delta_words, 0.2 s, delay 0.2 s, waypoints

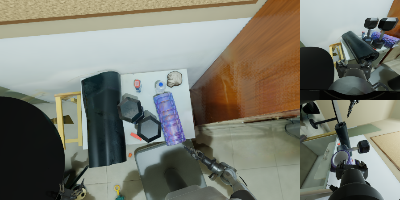R 229 1285 -80, -82 6 57, 7 -98 20, 47. L -430 1234 -247, 20 59 78, 97 0 -25, 89. Camera 1421, 0 99 17, 100 0 0

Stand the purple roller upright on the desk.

R left 34 down 10 near 4 tipaway 12 ccw 7 tipright 3 close 1
